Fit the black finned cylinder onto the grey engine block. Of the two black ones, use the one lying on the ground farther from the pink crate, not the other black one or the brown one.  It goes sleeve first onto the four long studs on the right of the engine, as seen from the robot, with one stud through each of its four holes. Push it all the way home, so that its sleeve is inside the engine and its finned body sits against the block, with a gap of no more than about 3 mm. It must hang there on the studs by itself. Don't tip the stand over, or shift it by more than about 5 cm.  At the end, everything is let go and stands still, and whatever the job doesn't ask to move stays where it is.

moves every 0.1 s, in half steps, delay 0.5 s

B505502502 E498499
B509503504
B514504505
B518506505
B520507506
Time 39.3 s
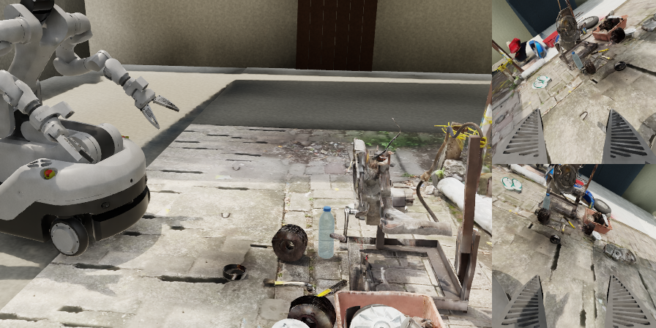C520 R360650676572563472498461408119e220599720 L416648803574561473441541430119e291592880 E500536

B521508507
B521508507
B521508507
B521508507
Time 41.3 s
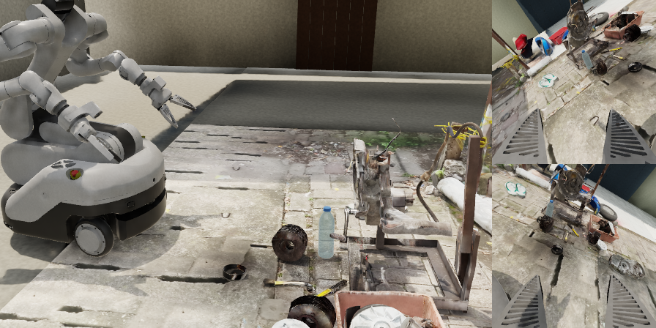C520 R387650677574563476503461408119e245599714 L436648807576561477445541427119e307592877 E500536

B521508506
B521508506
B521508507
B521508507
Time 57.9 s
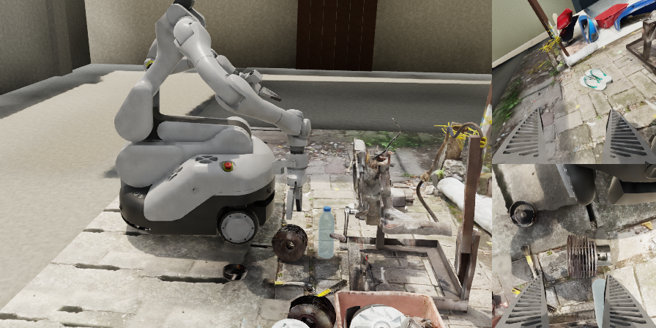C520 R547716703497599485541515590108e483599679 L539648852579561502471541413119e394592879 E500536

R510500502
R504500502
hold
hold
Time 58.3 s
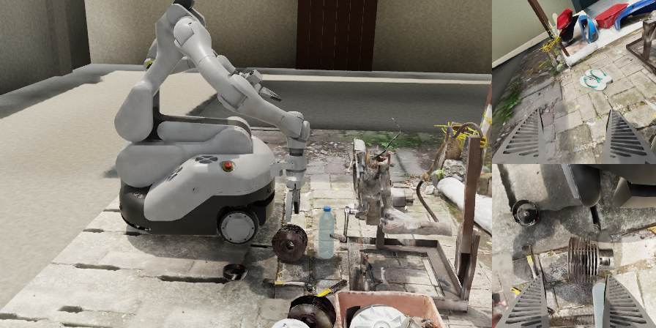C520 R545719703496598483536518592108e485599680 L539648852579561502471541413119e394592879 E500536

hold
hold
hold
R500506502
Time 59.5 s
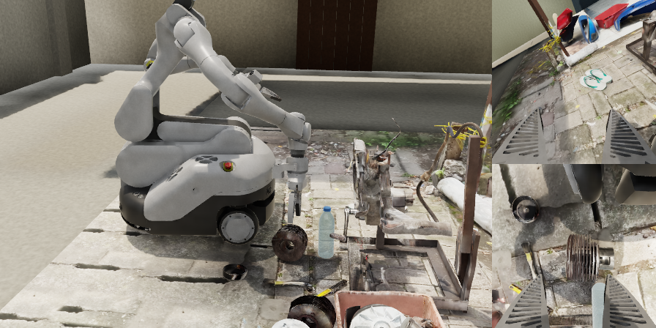C520 R547721704496598480535520592108e487600683 L539648852579561502471541413119e394592879 E500536

R502516510
R498514508
R496514506
R496512502
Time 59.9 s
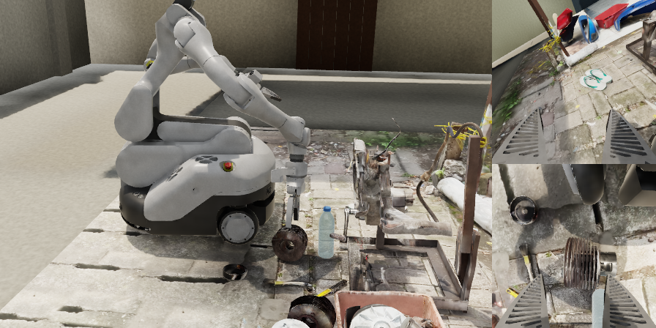C520 R546726704495598479534522592108e489601686 L539648852579561502471541413119e394592879 E500536

R496512502
R496512502
R494512502
R494512502e506496502
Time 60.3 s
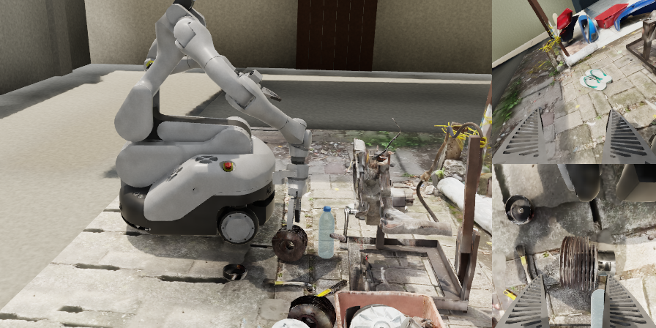C520 R547729705494598479535521591108e490602689 L539648852579561502471541413119e394592879 E500536

R494514502e506496502
R508506504
R506506506
R502508504
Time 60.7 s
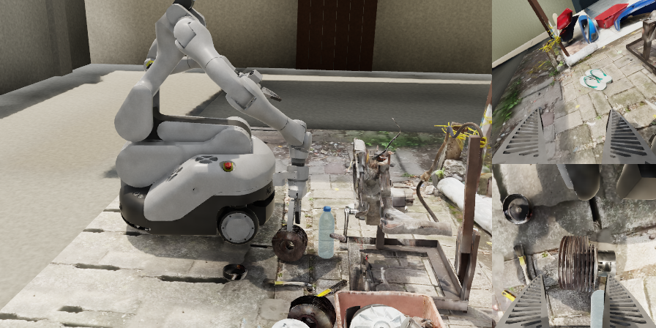C520 R547730705494598479535521591108e491602690 L539648852579561502471541413119e394592879 E500536

R500508504
R498510502
R498512502
R496512502
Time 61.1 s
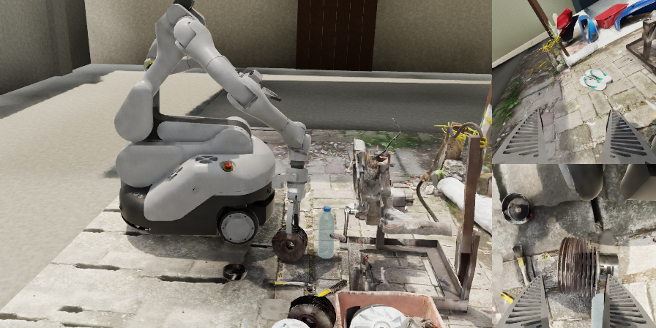C520 R546733705494598479534522591108e492602691 L539648852579561502471541413119e394592879 E500536

R494510502
R494506502
R494504502
R494504502
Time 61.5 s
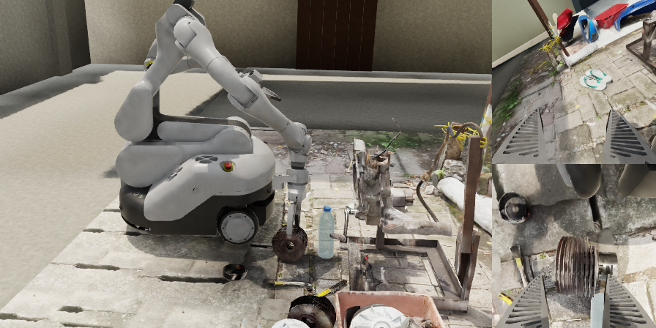C520 R547734705494598479535521591108e492603692 L539648852579561502471541413119e394592879 E500536

R494504502
R494504502
R496502500
hold
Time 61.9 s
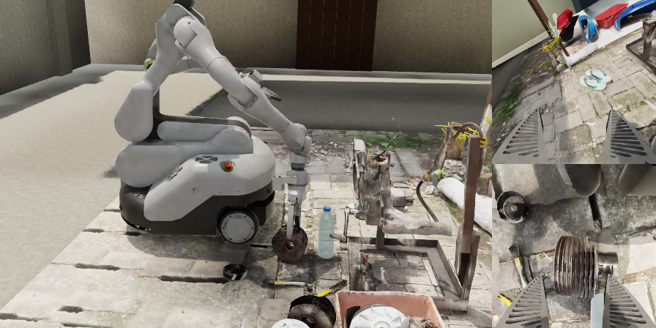C520 R547735705494598479535521591108e492603693 L539648852579561502471541413119e394592879 E500536

hold
hold
R500500500500500500460
R500500500500500500460
R500500500500500500472
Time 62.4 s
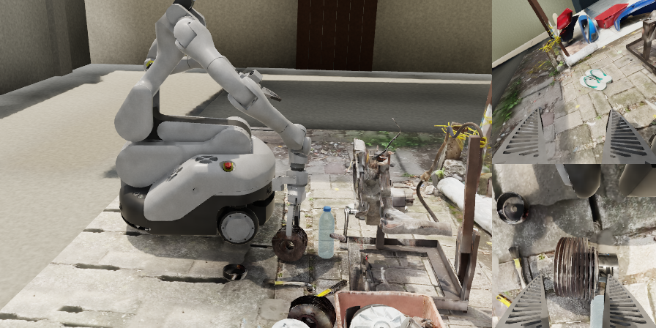C520 R546735706494598479535521591108e492603693 L539648852579561502471541413119e394592879 E500536

R500500498498500500477
R500500498498500500477
R500500498500500500477
hold
hold
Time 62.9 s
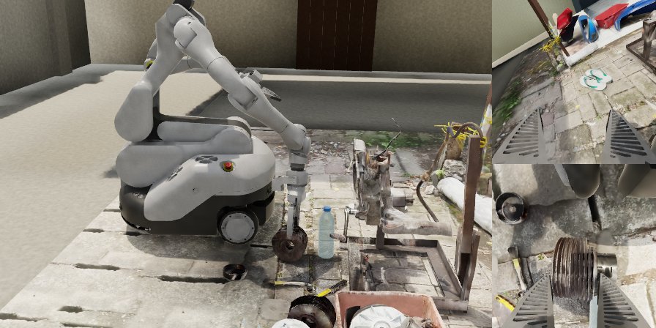C520 R546735706494598480535521591084e492603693 L539648852579561502471541413119e394592879 E500536

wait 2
R500498498
hold
R500496498
R502494500
R502488500
R504482502
R508472504500502496490
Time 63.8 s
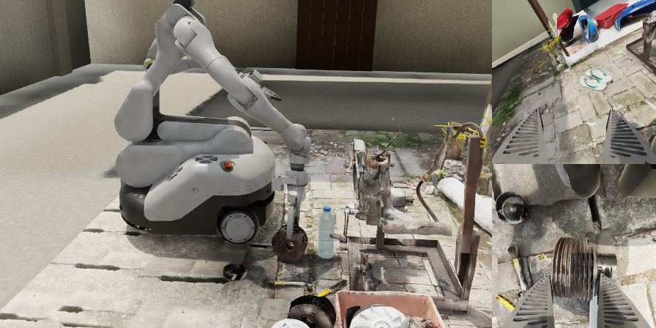C520 R546735706494598480535521591084e492603693 L539648852579561502471541413119e394592879 E500536

R514466506500504492490
R516458506502504490490
R512456504502502492490
R510448502500502492490
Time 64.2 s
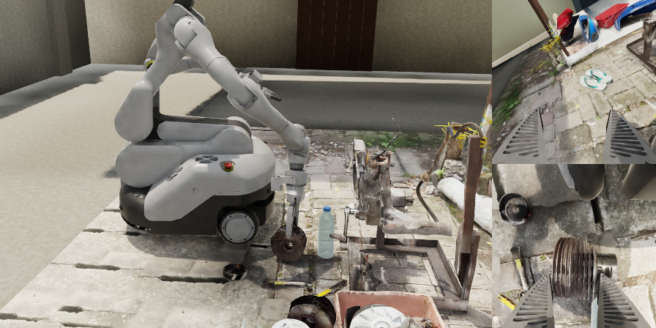C520 R545735705494598479534522592084e491603692 L539648852579561502471541413119e394592878 E500536

R512442502500504492490
R514434502502504492490
R514430498502504492490e494458458
R516426494502506492490e498454460
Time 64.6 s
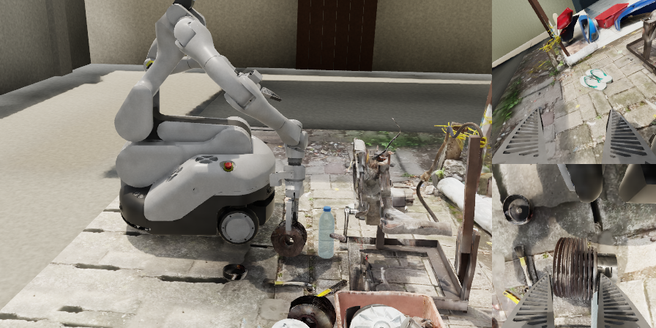C520 R545729706497598479535521591084e489601686 L539648852579561502471541413119e394592878 E500536

R520422494500506492490
R522418494500506494490
R514418494502506496490
R516418494502504496490
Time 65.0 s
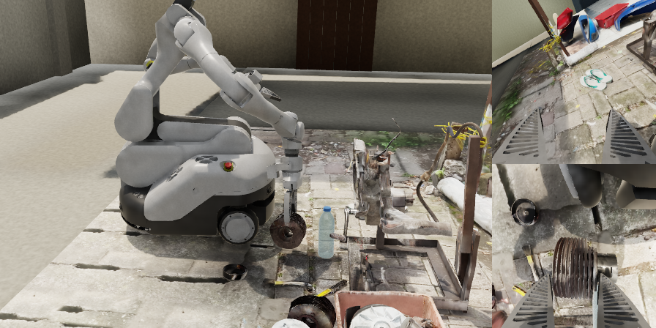C520 R543720705500598478536520591084e486596678 L539648852579561502471541413119e394592878 E500536

R518418492500504496490
R514420492500504496490e502450476
R512422496502506496490e502448474
R516418494502506494490
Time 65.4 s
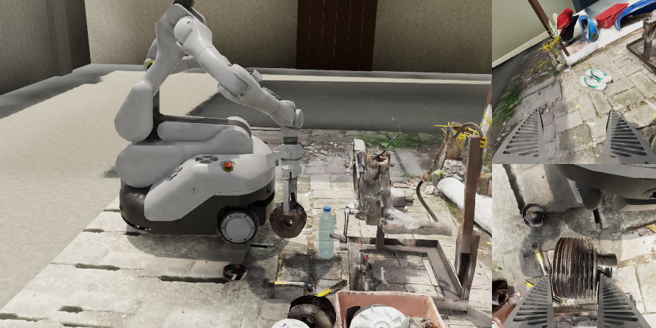C520 R542706703500598478539520590084e484589672 L539648852579561502471541413119e394592878 E500536

R518422492502504492490
R502430492500504496490
R496436494500504498490e498442480
R504432496502506494490
